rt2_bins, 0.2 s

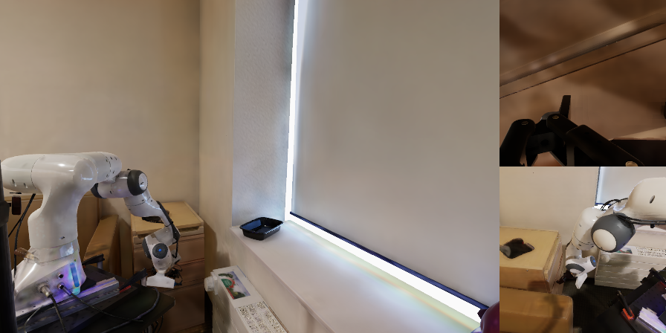R 613 195 -279, 50 41 -76, -50 86 14, 86. Camera -374 -823 518, 88 45 -12, 46 -89 2

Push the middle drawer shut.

0 128 128 128 128 128 128 0
